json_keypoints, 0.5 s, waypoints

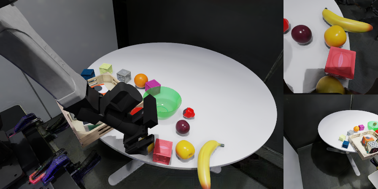R 327 -253 30, 48 -53 -70, -74 -67 0, 52. Camera 126 -430 484, 55 52 -65, 68 -73 0
{"arm": {"points": [269.2, -189.4, 114.6, 353.4, -228.3, 30.2, 299.7, -276.9, 30.2]}}

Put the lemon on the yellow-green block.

{"arm": {"points": [261.5, -183.0, 160.5, 351.5, -228.7, 87.5, 302.9, -273.9, 86.2]}}
